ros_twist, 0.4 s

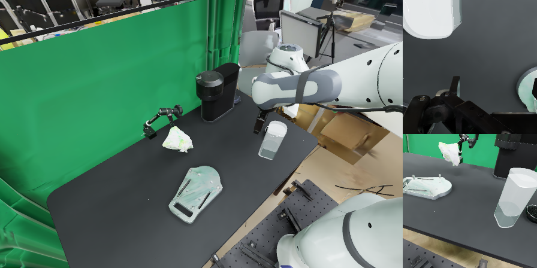R 414 -185 276, 3 -1 -100, -46 89 -2, 83. Camera 113 345 879, 52 -39 -76, -60 -80 0

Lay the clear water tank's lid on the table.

twist: {linear: {x: 0.009, y: -0.168, z: -0.055}, angular: {x: 0.00, y: 0.01, z: 0.05}}
gripper: {position: 0.083}
